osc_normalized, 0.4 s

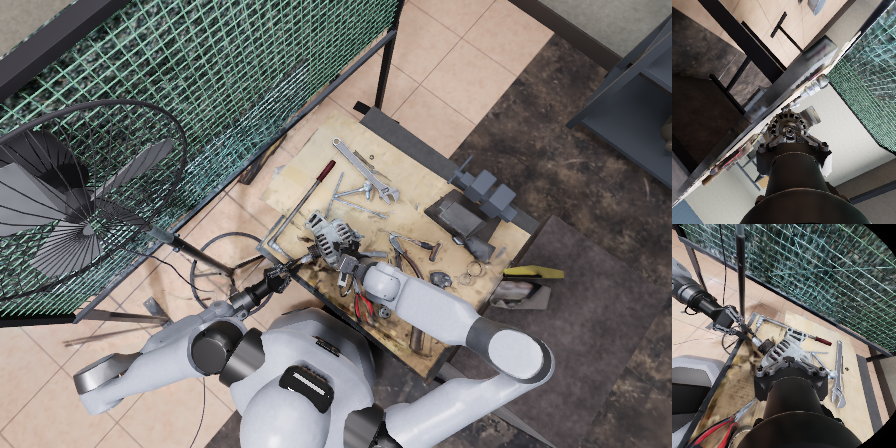R 371 136 143, 22 61 -76, 93 9 35, 0. L 276 205 67, 92 -38 -10, 35 68 64, 17. Camera 167 9 1454, 19 11 -98, 50 -86 0

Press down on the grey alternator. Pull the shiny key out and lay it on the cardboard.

[0.000, 0.000, 0.000, 0.000, 0.000, 0.000, 1.00, -0.049, 0.035, -0.005, 0.000, 0.000, 0.000, 1.00]
